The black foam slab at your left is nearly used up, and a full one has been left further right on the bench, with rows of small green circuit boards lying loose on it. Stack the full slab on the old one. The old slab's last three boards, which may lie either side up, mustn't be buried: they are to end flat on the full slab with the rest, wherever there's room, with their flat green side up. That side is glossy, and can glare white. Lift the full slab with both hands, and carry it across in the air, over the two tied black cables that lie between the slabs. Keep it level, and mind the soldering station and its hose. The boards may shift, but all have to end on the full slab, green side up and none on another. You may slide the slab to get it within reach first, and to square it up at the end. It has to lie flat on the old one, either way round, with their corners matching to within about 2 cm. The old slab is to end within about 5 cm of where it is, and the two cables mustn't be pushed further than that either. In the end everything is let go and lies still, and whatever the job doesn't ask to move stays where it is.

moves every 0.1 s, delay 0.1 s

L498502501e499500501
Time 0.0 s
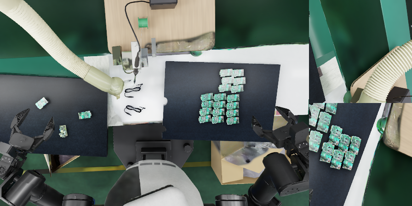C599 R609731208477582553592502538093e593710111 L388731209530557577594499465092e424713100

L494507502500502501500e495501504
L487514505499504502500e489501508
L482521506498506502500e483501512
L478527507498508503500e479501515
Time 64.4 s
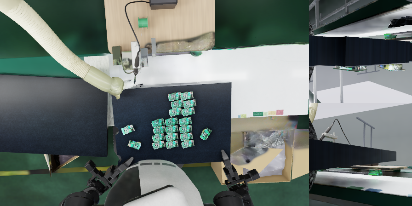C599 R582775149459493591500600508029e586698088 L474775140574495567499400494028e403695092

R481501495499494500490e505495499 L480503501
R484502495499495500490e505496500 L483503502501499502490
R484502495499495501490 L483503502501498502490
R482502495498494501490 L481503502500497502490
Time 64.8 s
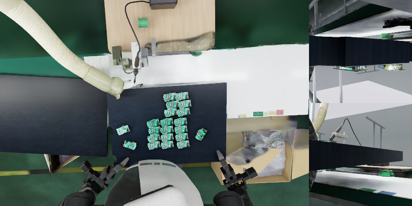C599 R577775149454493588500600508029e587697088 L468774140574495567499400493028e401694093

R480502495498493500490 L479503503500497502490
R481501494499494500490 L479503503500497502490
R481501494499494500490 L479504503501497502490
R481501495499494500490 L479504503
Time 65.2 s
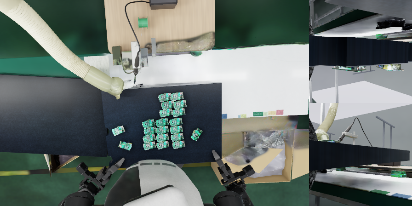C599 R570775149446493584500600508029e587696088 L462774139572495569499400493028e400693093

R481501494499494500490 L479504504500498501490
R484501494499495500490 L482504504
R484502494499495500490 L482503504501496502490
R482502494499494500490 L480503504501495502490
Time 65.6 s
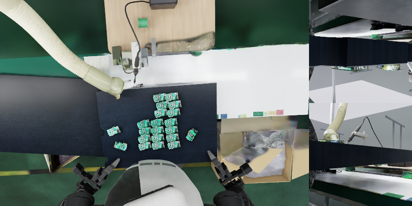C599 R565775148441493581501600509029e588695087 L457775139570494571499400493028e399693093

R481502495498493501490 L479503504500494502490
R481501495499494500490 L479503504500495502490
R481501494499494500490 L479502503500495501490
R481501494499494500490 L479503503500495501490
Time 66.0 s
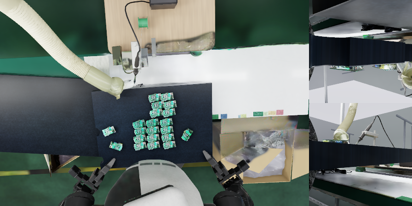C599 R559775148436494576500600508029e588695087 L451774139566494575499400493028e400692093

R482501495499494500490 L480503502500495502490
R485501495499495500490 L482503502500496502490
R484500494499495500490 L482504501500495502490
R482500494499494500490e506498502 L480504502500494502490
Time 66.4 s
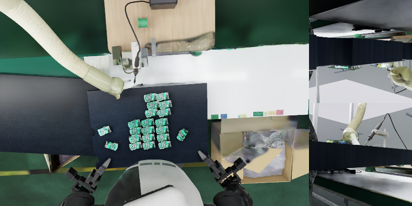C599 R554775148431494572500600508029e589695087 L446774139562494578499400493028e400692092

R481500495499494500490e506498503 L479504502500494502490
R481500495500494501490 L479505501500495502490
R481500495500494501490 L478505502500494502490
R481500495499493500490 L478505503499494502490
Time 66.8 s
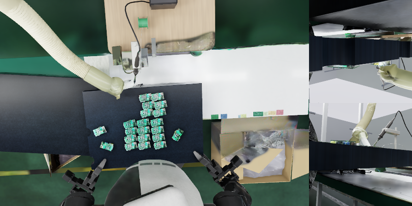C599 R548775147426495567500600508029e590694088 L440774139556492583498400492029e401693092

R481499495499493500490 L478504503499494502490
R484499495500495501490 L481504502500495502490
R484500494499495501490 L481504501500495502490
R483500495499494500490 L479504503499494502490
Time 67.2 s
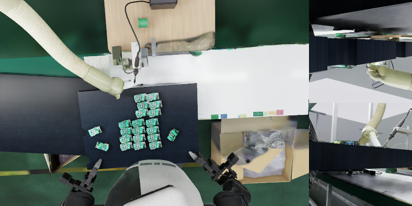C599 R542775147421495561500600508029e591695089 L434774139550492586498400492029e402693091

R481499495500494500490 L477504503499494502490
R481499495500494500490 L478504501500494502490e506501496
R481500495499494500490 L477504502500494503490e507502496
R481500495499493501490 L477503502500493503490
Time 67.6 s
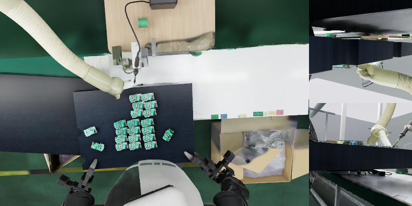C599 R536775147417496556501600508029e592695089 L429774139544492589498400492029e404694090

R481499494500493501490 L477503501499494502490
R485499495500495500490 L480504501499495502490
R485499495500495500490 L480504502499495502490
R483499495499494500490 L478503502499494502490
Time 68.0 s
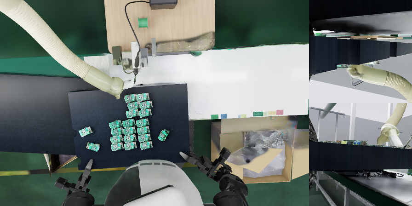C599 R531775146414496550500600508029e592695090 L423774139538492592498400492029e405694090

R482499496499494500490 L477503502500494502490
R482499495500494500490 L477503501500493502490
R482500494500494500490 L477503502499493502490
R482500495499494501490 L477503502499494502490
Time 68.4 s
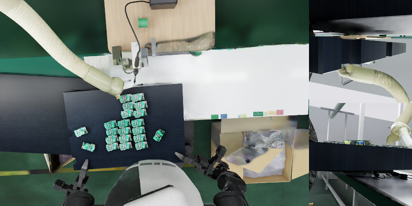C599 R525775146410497544501600508029e593696091 L417774139531492595498400492029e406695090

R481500495499493501490 L476502501499494502490
R484499495500494500490 L479502502500494502490
R485499495500495500490 L480502502500495502490e506503498
R484500494499495500490 L478503501499494502490e506503499
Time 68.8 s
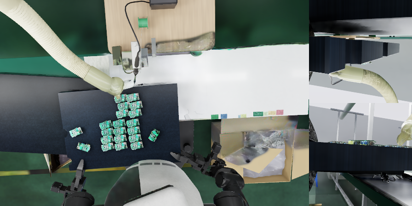C599 R519775146407497538500600509029e593697093 L412774138525491596498400492029e406696090

R481500494499494500490 L475502501499493502490
R482499495500494500490 L476502500499493502490
R482499495500493500490 L477502501500493502490
R482499495500493500490 L476502501500493502490
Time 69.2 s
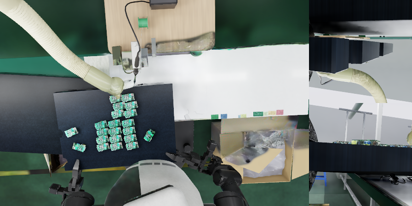C599 R513775145405498531500600508029e593699094 L406775138518492598498400492029e408697090

R482499495500494500490 L476502501499494502490
R485499495499495500490 L479502501499495502490
R485500495499495500490 L479502501499495502490
R484499495500495500490 L478501501499494502490
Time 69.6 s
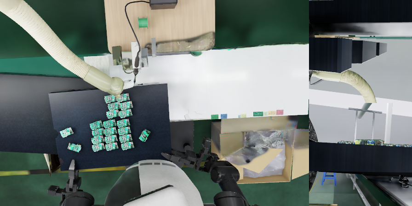C599 R508775145403498525500600508029e593700096 L400775138511491599498400492029e408698090

R482499495500495500490 L476501501499493502490e505503500
R482499495500495500490 L475502500499493502490e506504501
R481499495500494501490 L474501499499492502490
R481499496500494501490 L475501500500493502490
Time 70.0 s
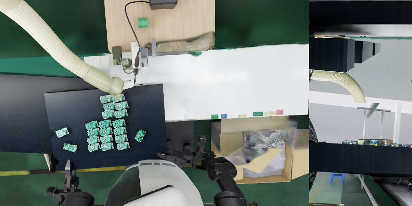C599 R502776144402499518501600509029e592702098 L395775138504491600498400492029e410699091

R482499496500495500490 L475501500499493502490
R485498495499496500490 L478501500499494502490
R485498495499497500490 L478501499499494502490
R483499496500497501490 L477501500499494502490
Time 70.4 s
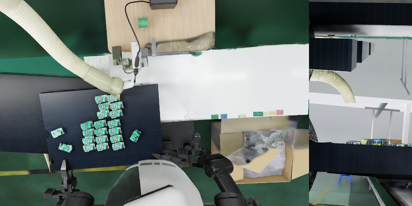C599 R497775144401499513501600509029e591705100 L389775138498491600498400491029e410700091

R481499496500496501490 L475500500499493502490
R482499496499496500490 L475500500499493501490
R482499495499497500490 L475501499499493501490
R481499495500497501490 L475501500499493502490
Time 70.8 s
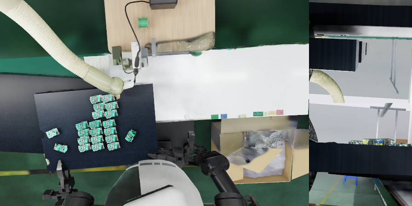C599 R491776144400500509500600509029e589707102 L383775138490492599498400491029e410700092

R481499495500497501490 L475500500499493502490
R485499495 L479500499499494502490
R485499494499498500490 L479501499499494501490e503505503
R483499494 L477501499499494501490e503506504
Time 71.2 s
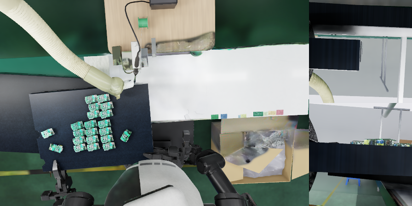C599 R485776143400500506500600509029e587709102 L377775138484491598498400491029e410701093

R481498495 L474499499500493502490
R481497494500498501490 L474499499499492502490
R481498494 L475499500499492502490
R482498495 L475499499499493501490
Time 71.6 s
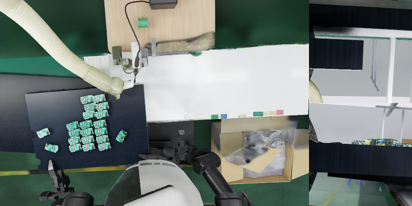C599 R480776143400500505500600509029e584710102 L371775138477491597499400491029e411703095

R482499495 L476500499499493501490
R483499494 L477500499499494501490
R483499493 L476499499499494501490
R482498493 L476499499499494501490
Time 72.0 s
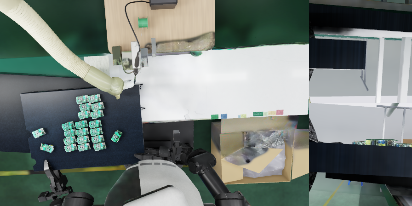C599 R474776142400500505500600509029e581712102 L366775138470492595498400491029e410704096

R481498493 L475499499499493502490
R481498493 L475499500499493502490
R482498493 L475499500499493501490
R482498493 L476499499499493501490
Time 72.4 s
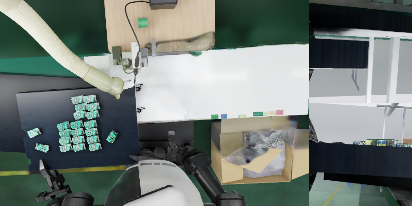C599 R467776141400500505500600509029e577713102 L359775138463492593499400491029e410704097

R481498493 L475498499499493501490
R481498493 L475498499499493501490
R487498494 L481498498500495501490e498504507
R487498495e499503505 L481498499500496501490e498505508
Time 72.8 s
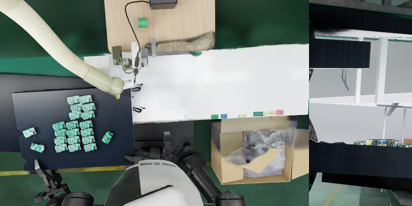C599 R462776140400500505500600509029e574714102 L354775139458492590499400491029e409704097

R484498494e498504506 L478499498499494501490
R482498493 L475498498499492501490
R482498492 L476498498499493501490
R481497493 L476497498500493501490
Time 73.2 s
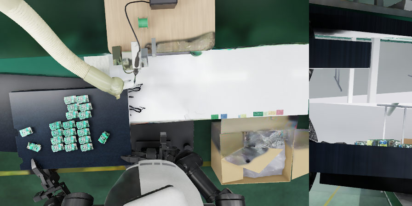C599 R458776140400500505500600509029e572715104 L349776139453493588498400491029e409706099

R481498493 L475498498500493501490
R481498493e495504505 L475497498499493501490
R481497492e496504507 L475497499499493501490e498499500
R488497493 L482496497500495501490
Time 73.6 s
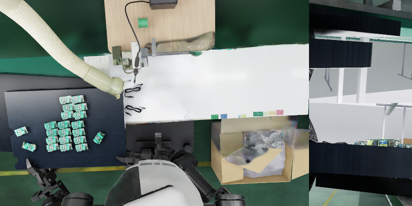C599 R451776139400500505500600509029e569716105 L341776140447493584499400491029e408706101

R488498492500498500490 L482498496500495500490
R484498493 L479498497499494500490
R481497492 L475497498499493501490
R482497493 L476496497499494501490
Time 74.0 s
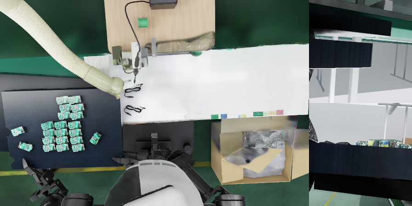C599 R447776138400500504501600509029e567717106 L338776140443493582498400491029e408707102

R481498493e495504508 L476497497499494501490
R481498492e496505509 L476497497500494501490
R482498492 L477498496500494500490
R482498491 L477498497499494500490e495501508
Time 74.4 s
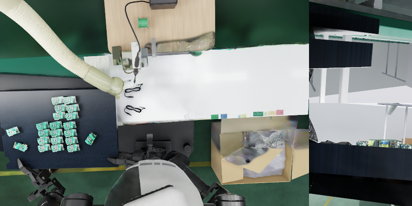C599 R441776138400500504501600510029e565718108 L331776140438493578499400490029e406707105

R486497492 L481498497499495501490e497499502
R488496492 L483497496499496501490
R487496491e499503506 L483496496499496501490e496499504
R486495490e500503507 L481495495499496501490e496499503
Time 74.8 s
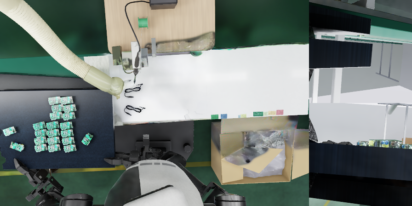C599 R437776137400500505501600509029e562719109 L327776140435494576498400490029e404708108

R488495488 L484496496499497501490
R489495488 L484497495499496500490
R488495489 L484496495499496501490
R489495489 L485495495499497501490
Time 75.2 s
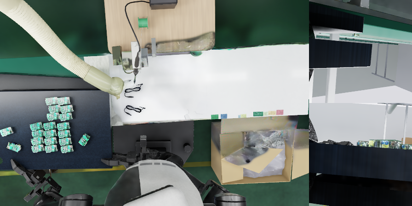C599 R434775136400501505501600510029e562720111 L324775139433494574498400491030e403708110

R490495489e500502506 L485495495500497501490
R490494489e501503507 L486496495500496501490
R491495490 L487496495500497501490
R491495489 L487496496500497501490
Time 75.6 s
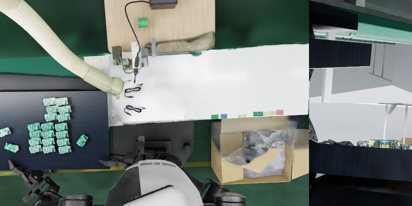C599 R431775135400501505501600510030e561721112 L321774139432495573498400491030e402708110

R491495489 L487496496
R492495489 L487496495
R492495489e500502505 L488496495
R492495489e501502507 L488496495500497501490
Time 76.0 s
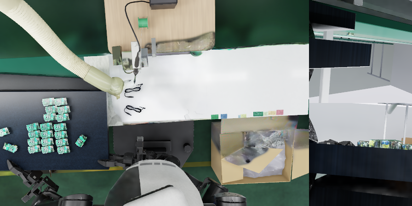C599 R430775135400501505501600509030e560721113 L320774139431495572498400491030e402708111

R493495490 L489497495
R493495490 L489497495
R493495489 L489497496
R493495489 L488497496
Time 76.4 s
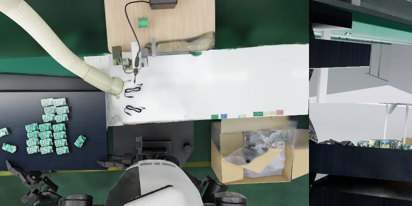C599 R428774135400501505501600510030e561721115 L319774138430495571498400491030e402708111

R493495489 L489497496
R492495489e500502505 L488496496500498501490
R492494489e500502507 L488496495
R493495489 L489496495
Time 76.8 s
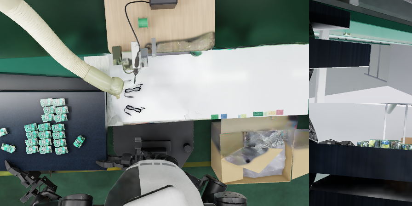C599 R427774134400501505501600509030e560722116 L317774138429495571498400491030e401707111

R494495489 L490497496
R494495490 L490497497
R494495490 L490497497
R495495490 L491497497
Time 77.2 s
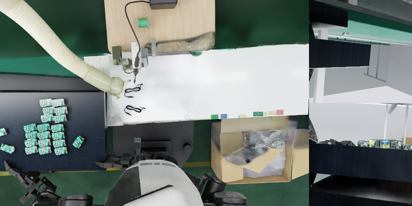C599 R427774134400501505501600509030e560722117 L317773138429496570498400491029e401707110

R496495491 L492498496
R496495491 L492498496
R496495491 L492497497
R497496492 L493497497
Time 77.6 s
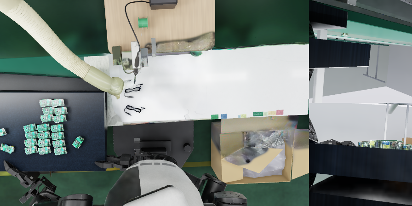C599 R426774133400501505501600510030e560722117 L316773138429496570498400492029e401707110

R498498495 L495498498
R499498495 L496499497
R499498496 L497499498
R500499497 L498499499
